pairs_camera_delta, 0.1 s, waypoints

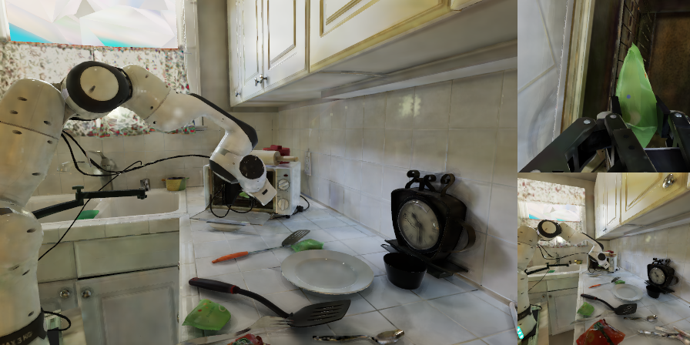R -24 79 1138, -2 28 96, -3 -96 28, 33. Camera 350, -2 -99 -15

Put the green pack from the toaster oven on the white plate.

position x=-24 y=-9 z=-64 rotation rx=+0.2 ry=-1.2 rz=-0.1 grip=+1
